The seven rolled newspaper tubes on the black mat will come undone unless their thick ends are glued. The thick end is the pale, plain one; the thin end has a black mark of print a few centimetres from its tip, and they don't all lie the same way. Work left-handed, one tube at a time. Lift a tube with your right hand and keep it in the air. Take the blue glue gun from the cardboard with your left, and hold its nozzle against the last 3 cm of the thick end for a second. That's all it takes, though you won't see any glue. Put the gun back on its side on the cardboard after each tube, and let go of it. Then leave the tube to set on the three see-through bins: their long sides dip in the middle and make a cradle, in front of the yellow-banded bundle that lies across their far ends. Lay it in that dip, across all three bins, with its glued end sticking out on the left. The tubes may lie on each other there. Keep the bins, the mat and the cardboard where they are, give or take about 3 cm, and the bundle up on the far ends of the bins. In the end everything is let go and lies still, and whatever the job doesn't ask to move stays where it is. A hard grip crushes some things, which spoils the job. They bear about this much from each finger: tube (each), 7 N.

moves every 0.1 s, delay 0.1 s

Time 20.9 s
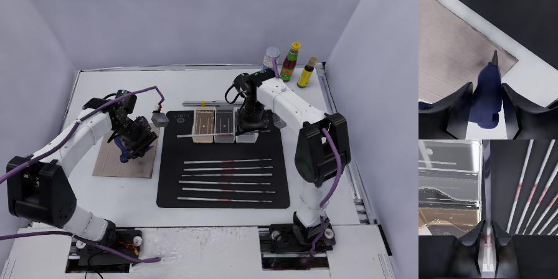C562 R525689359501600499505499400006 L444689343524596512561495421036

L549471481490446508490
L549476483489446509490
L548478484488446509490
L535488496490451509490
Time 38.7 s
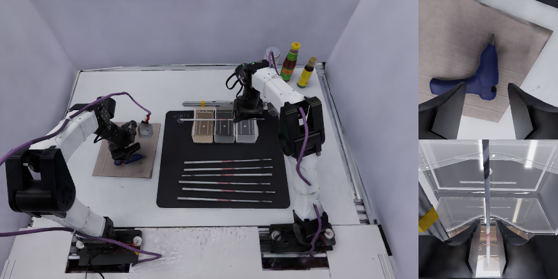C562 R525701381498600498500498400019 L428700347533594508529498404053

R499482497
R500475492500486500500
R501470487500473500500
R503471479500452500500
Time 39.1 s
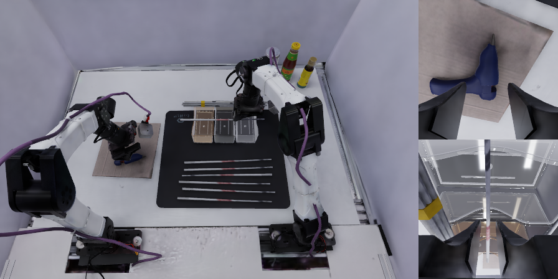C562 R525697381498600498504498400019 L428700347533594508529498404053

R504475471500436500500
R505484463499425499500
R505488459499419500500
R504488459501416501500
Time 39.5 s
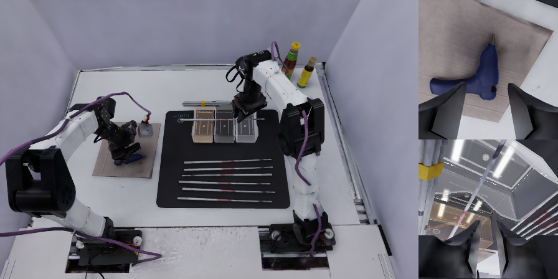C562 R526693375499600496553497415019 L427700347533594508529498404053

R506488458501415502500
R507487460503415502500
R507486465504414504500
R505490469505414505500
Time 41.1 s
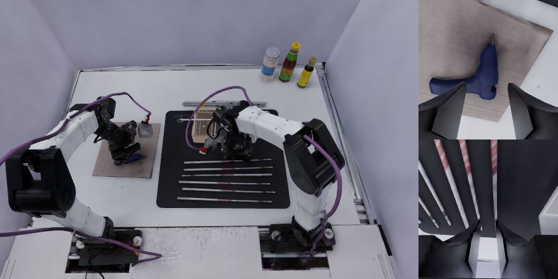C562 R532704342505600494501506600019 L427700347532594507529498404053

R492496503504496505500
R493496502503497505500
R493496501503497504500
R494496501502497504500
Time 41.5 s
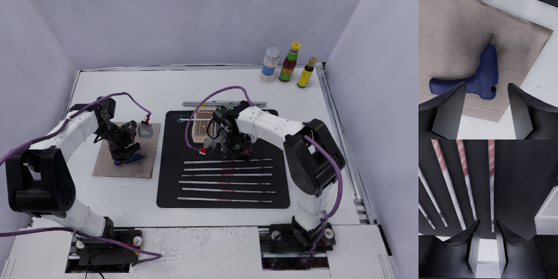C562 R532703343504600496499504600019 L427700346532594507529498404053

R495497500501498503500
R498500499
R499502499
R499502498
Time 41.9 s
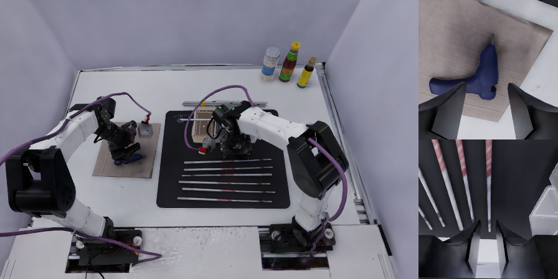C562 R531702343502600499497501600019 L427700346532594507529498404053

hold
hold
R498511500 L503508502
R498521500 L506516503500499500500
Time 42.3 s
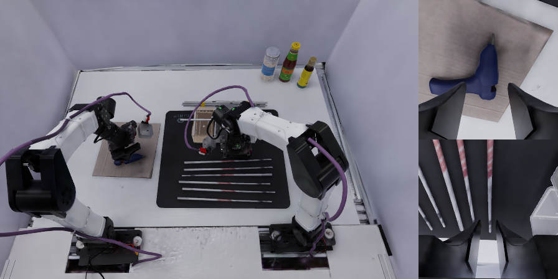C562 R530703343502600499497502600019 L427700346532594507529497404053

R498521500 L506516503
R498524500 L505518505500498500500
R498525501 L503516507501497500500
R499527500499500499500 L502516507501497500500
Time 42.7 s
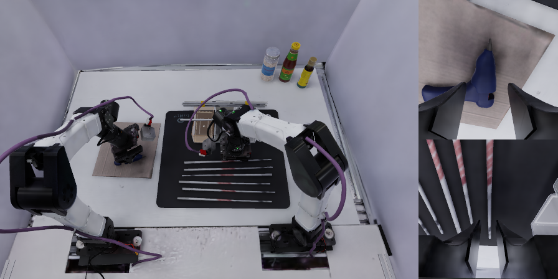C562 R530706343500600499496501600019 L428704346532594506530496405053

R500524500 L502514505
R499517501 L501512505
R499512501 L500511505
R500510500 L499511504
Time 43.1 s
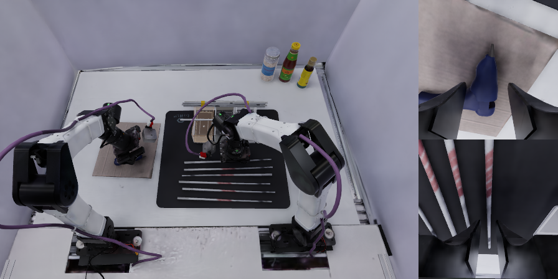C562 R530711343500600500496500600019 L429708346532594507531496405053

R501509498 L499512503
R502509498498500498500 L499512503
R502509497498500498500 L499511504
R502508497498500498500 L499508504
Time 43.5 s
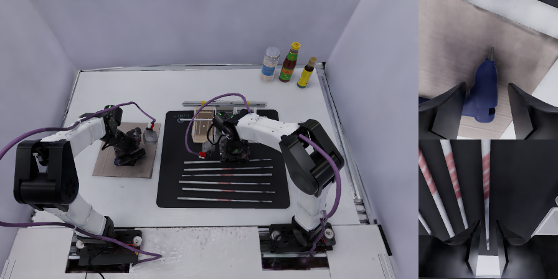C562 R530711344500600500496500600019 L429711346532594507531496405053

R501506498 L500505504
L500503503
L500502503
L500502503
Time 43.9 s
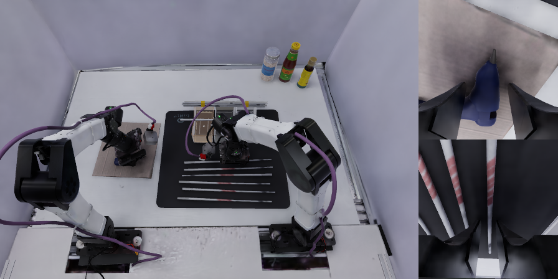C562 R530713343501600498496502600019 L429712346532594507531497405053

L500502502
L500502502
L500501502
hold
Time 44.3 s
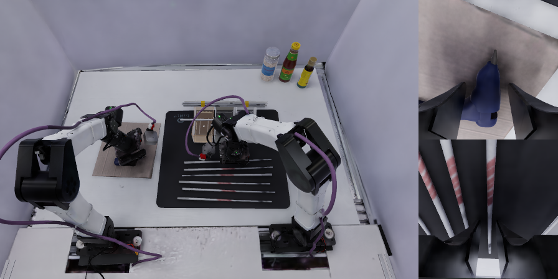C562 R530713343501600498496502600019 L429712347532594508531497405053

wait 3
R500499501500500500488
R500498501500500500488
R500499501500500500492
hold
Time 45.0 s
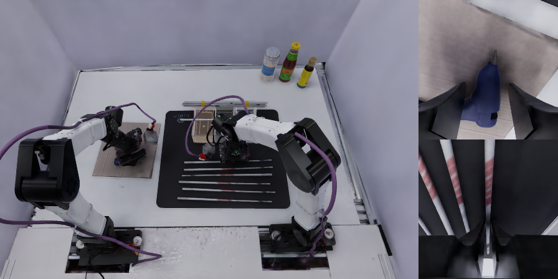C562 R530713343501600498496502600006 L429712347532594508532497405053

hold
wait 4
R499499502
hold
hold
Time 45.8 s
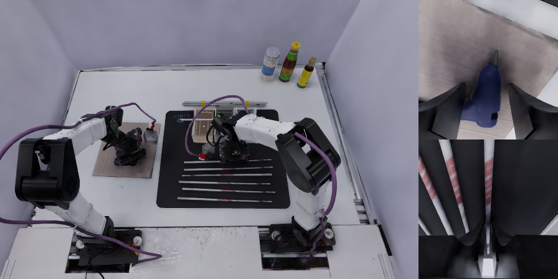C562 R530713343501600499496501600006 L429712347532594508532497405053

hold
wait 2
R501487500
R501474500
R501454503 L500501500501500500460
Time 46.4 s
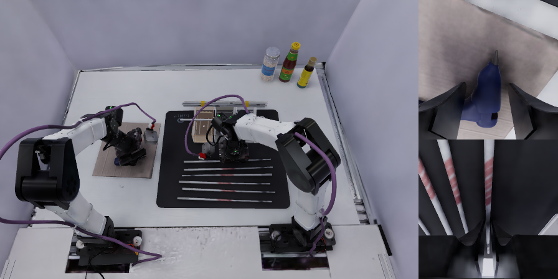C562 R529712344501600499496501600006 L429712347532594508532497405053

R503438505500502499500 L500501500501500500460
R501432514 L500500498500500499460
R501432520499504499500 L500500494498500499464
R502454522497504498500 L501486494498500499464
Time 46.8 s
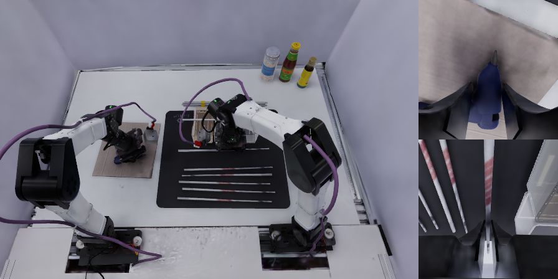C562 R525696350498600502497498600006 L428713348532594510532499405036

R503480519494503496500 L501471494498500499464
R508503504492502494500 L510454493497491500490
R509507495492500494500 L519438495497483502490
R509501492495500496500 L534435494498471504490
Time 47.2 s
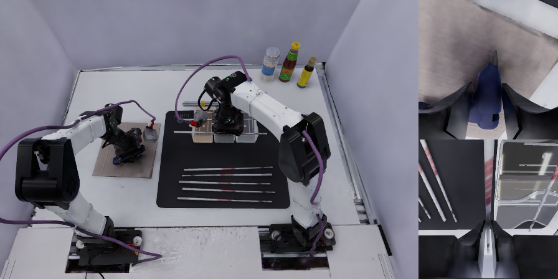C562 R523689358499600502500498600006 L429709347531595507535495406036

R507497495498500498500 L545440489496463505490
R506497497 L550451483493456506490
R505498498 L549458481492451506490
R505498498 L549459484493448507490
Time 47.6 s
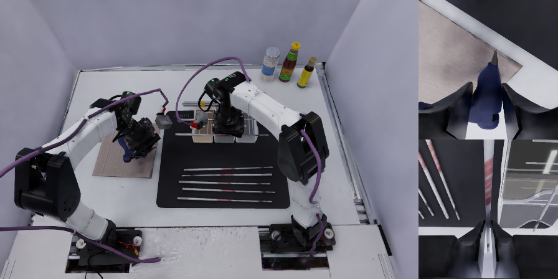C562 R524689357500600499500501600006 L445694345524597510557494418036

R504498498 L548461485493447507490
R503498499 L549464488492446508490
R502498499 L549467489492446508490
R501498499 L536478500493451508490
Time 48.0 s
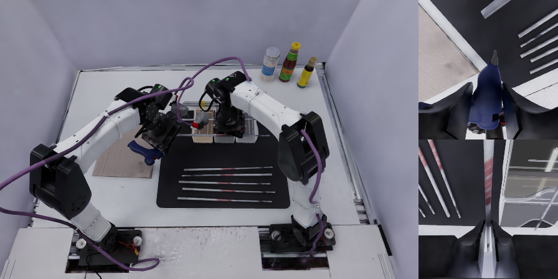C562 R525689356501600498501502600006 L463684342513599511586494449036

L522488510494457507490
L505496514496468506490
L494499516498478505490
L491496512500486503490
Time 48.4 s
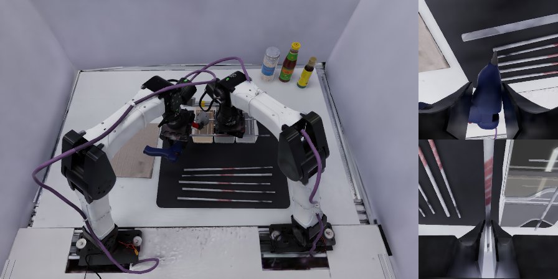C562 R525689356501600498500502600006 L474683344504600507598497482036

L492492511502492502490
L494490509503495501490
L494489506503497501490
L494489505503497501490
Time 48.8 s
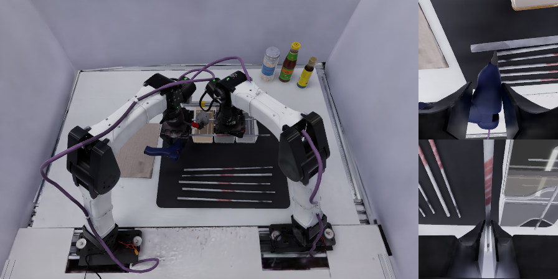C562 R525688356501600499500501600006 L473684346502600505599499488036

L494489505503497501490
L494489505503497501490
L494489505503497501490
L495491504503498501490
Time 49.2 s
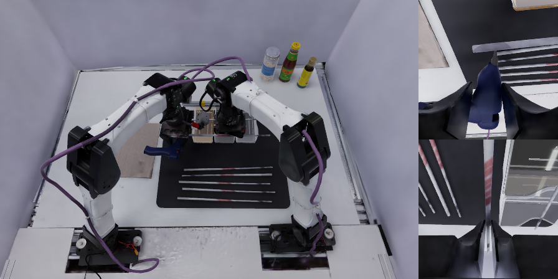C562 R525688356501600499500501600006 L473684347501600506599499489036

L496493502
L497495500
L499495500
L500496500
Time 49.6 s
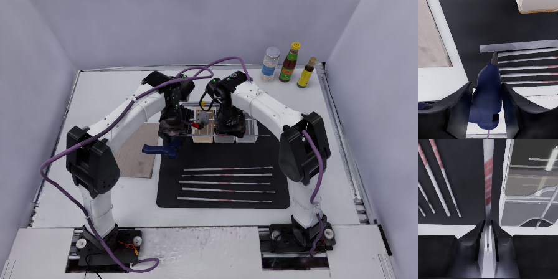C562 R525688356501600499500501600006 L472683348500600507600501491036

L501496500
L501496500
L501496500
L501496500
L501497500
hold
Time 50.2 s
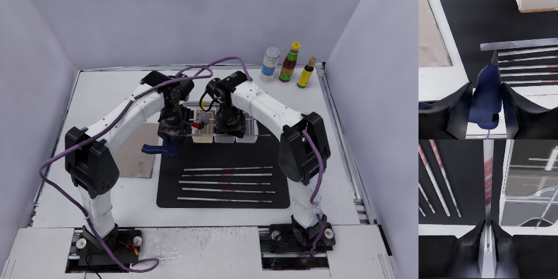C562 R525688356501600499500501600006 L472682348500600508600501491036

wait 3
L500505500
L499508500499500500490
L499510499
L498513499
L498513499498500501490
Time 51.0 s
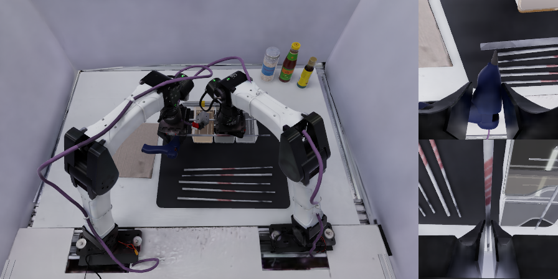C562 R525688356501600499500501600006 L472682348500600508600500491036

L498512499
L499510500
L498510499
L498510498
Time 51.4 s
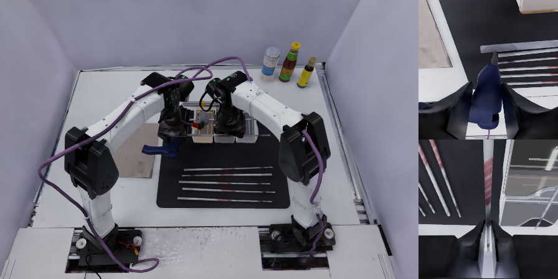C562 R525688356501600499500501600006 L472683348500600508600501491036

L498510498
L498510498
L498509499
L498509498498500501490
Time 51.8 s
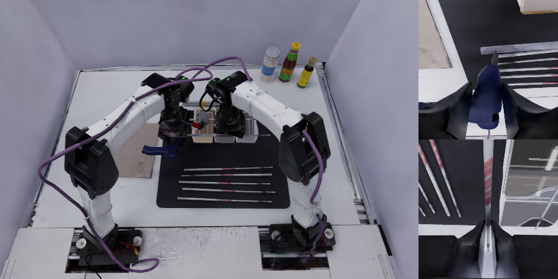C562 R525688356501600499500501600006 L472684347500600507600501491036

L499508498
L498509498
L498509498
L498509498
L498509498
L499509498
L499508498
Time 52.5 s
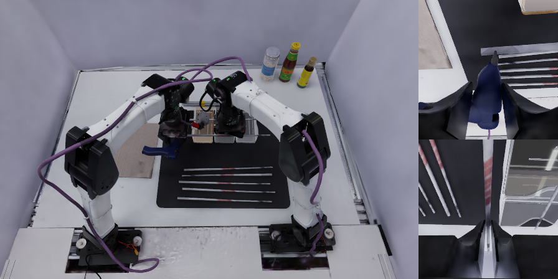C562 R525688356501600499500501600006 L471685347500600507600501491036

L499505499
L500504500
L500503500
L500502500
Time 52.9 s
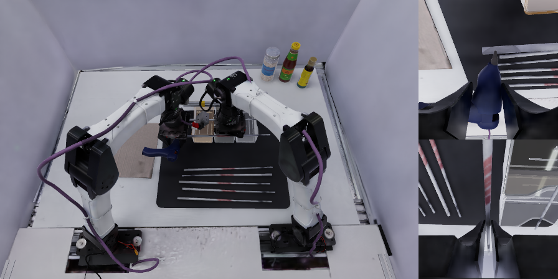C562 R525688356501600499500501600006 L471686347499600506600501491036

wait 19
L500489498502500498490
L500478496505500497490
L497477482506509496490
L494477468508519494490
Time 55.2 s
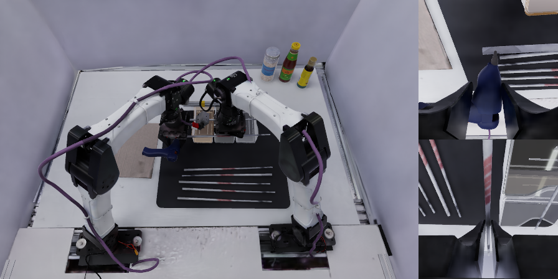C562 R525688356501600499500501600006 L471686347499600506600501491036

L475488471509531493490
L461499485510541491490
R500500506 L452512506511547490490
R500500512500500501500 L446520521512550490490
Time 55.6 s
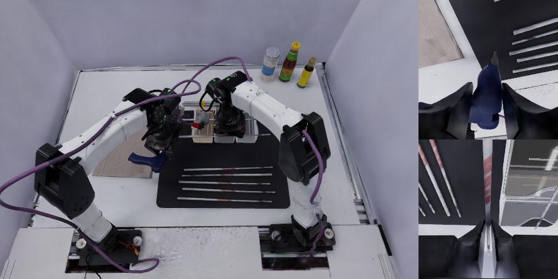C562 R525688356501600499500501600006 L461685336505600508595498468036

R500500521501500502500 L447521528514553490490
R500499529502500503500 L450520529515557489490
R501499532502499503500 L454522528516558488490
R500499532501498503500 L457526527516559488490
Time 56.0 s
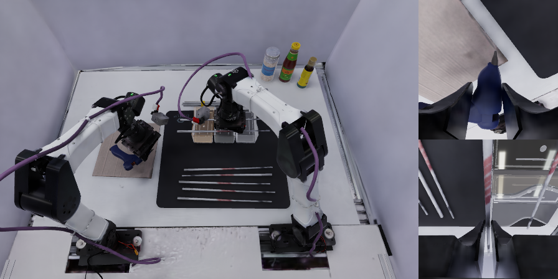C562 R525688362499600501502499600006 L440694341517598507574492434036

R499499531500498503500 L472530521514550490490
R499500530500498503500 L487535517512542492490
R499501528499498503500 L502533512509529494490
R500502527498498502500 L508528510508519494490
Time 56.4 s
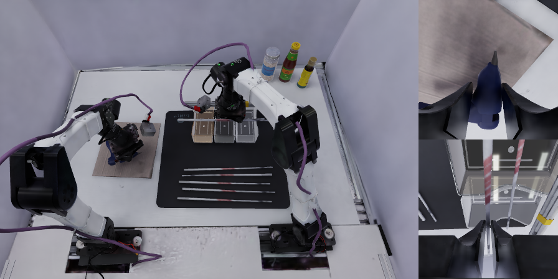C562 R525688372497600504502496600006 L427704345527596505542493410036

R499504522497498501500 L508519511507511495490
R500507517497498501500 L507514510506507495490
R501510506496498500500 L507509508505504496490
R501509500496498501500 L507507506504503496490
